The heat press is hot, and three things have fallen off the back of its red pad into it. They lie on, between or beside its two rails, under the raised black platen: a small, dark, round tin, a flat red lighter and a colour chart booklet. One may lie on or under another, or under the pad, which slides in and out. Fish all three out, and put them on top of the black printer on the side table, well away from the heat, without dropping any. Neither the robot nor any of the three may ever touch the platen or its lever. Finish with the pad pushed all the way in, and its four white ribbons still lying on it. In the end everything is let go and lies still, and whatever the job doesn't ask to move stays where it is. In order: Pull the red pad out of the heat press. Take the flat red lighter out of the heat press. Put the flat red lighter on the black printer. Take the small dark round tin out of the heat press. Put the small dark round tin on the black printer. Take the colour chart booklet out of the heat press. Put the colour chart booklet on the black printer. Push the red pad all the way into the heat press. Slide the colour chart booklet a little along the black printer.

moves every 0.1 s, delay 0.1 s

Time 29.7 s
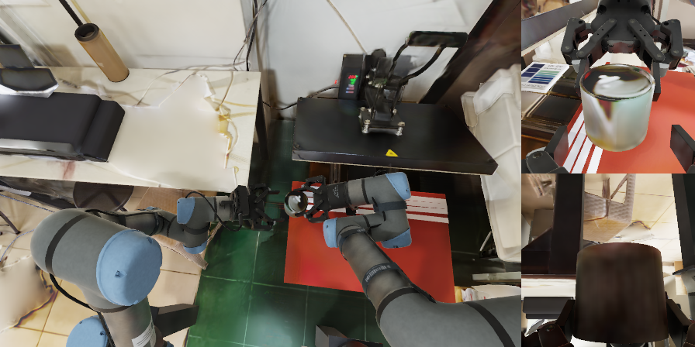C567 R512719316412547500501500400074 L508722315593534512513500401087

L525510503
L521509503
L511506502500500500460
L505503501500500500460
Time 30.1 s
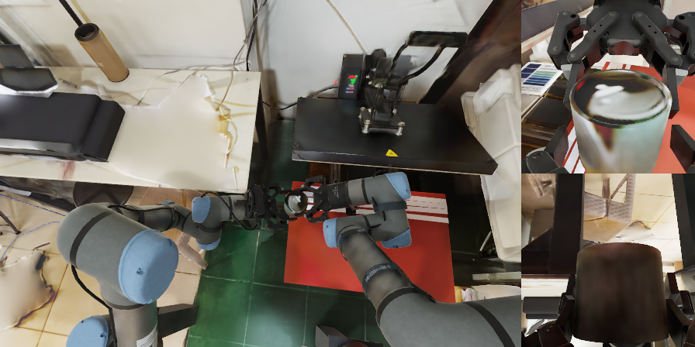C567 R512719316412547500501500400074 L517726316593535512513500401087

L500500500500500500460
L500500500500500500460
L500501500500500500460
L500501500500500500460
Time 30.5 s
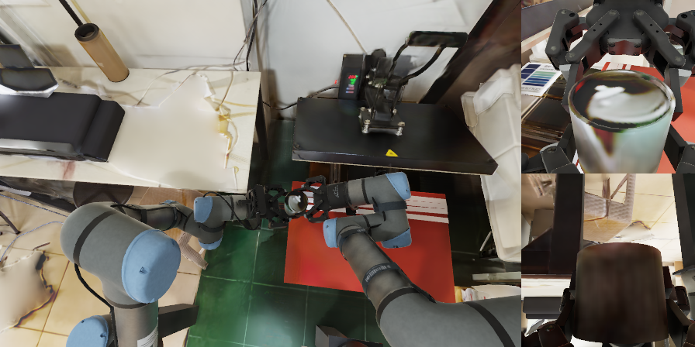C567 R512719316412547500501500400074 L517726317593535512513500401074

R500500500500500500514
R500500500500500500514
R500500500500500500514
R500500500500500500510
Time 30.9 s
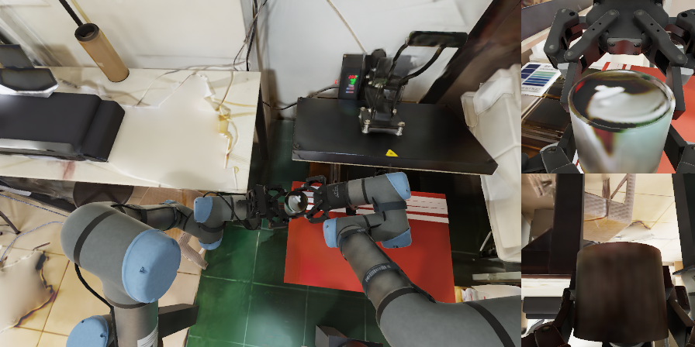C567 R512719316412547500501500400082 L517726316593535512513500401074

R507496500
R515492500
R530485501 L493496499
R540482501 L485492498
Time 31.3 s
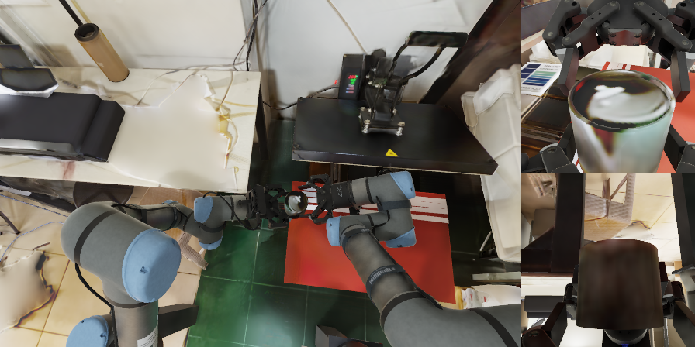C567 R516717316412547500501500400087 L517726316593535512513500401074

R551495504505501498495 L464482500499498500490
R556511507510502496495 L449476504499497500490
R561530510515503494488 L434474516500491501490
R564538512516504494492 L431477526500487501490
